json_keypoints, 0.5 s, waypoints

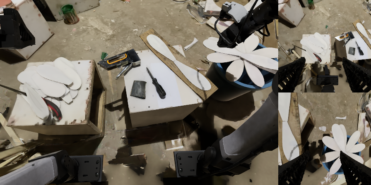R 435 -358 128, 31 4 -95, 59 -79 16, 77. L 274 274 307, 47 -1 -88, 1 -100 2, 94. Camera 43 7 545, 39 -3 -92, -4 -100 2
{"right": {"points": [397.4, -363.0, 241.9, 406.8, -319.7, 120.4, 463.4, -396.3, 135.7]}, "left": {"points": [217.4, 274.8, 412.8, 274.9, 216.7, 308.1, 273.9, 330.7, 306.4]}}

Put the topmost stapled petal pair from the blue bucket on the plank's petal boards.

{"right": {"points": [493.8, -406.3, 162.3, 486.1, -376.9, 36.7, 565.5, -427.1, 56.8]}}
